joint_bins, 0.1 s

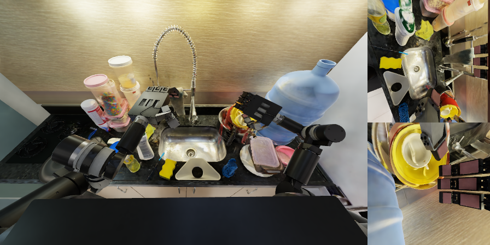R joints 125 -84 -61 -92 -92 -87 72, 643 -353 232, 22 70 -68, 87 18 47, 25, tips -21 93 158, -34 116 145, -40 137 122, -36 156 97. L joints 34 99 125 120 14 -85 150, 496 54 330, 30 -91 -28, -86 -39 32, 117, tips -33 -92 164, 54 -218 212, 49 -244 186, 46 -262 153. Torso joints 12. Base. Camera 110 2 724, 67 -1 -75, -1 -100 0

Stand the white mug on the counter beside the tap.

131 130 135 150 139 124 113 54 128 128 128 128 128 128 128 128 128 128 128 128 128 128 128 128 128 128 128 245 128 128 128 128 128 128 128 128 128 128 128 128 128 128 128 128
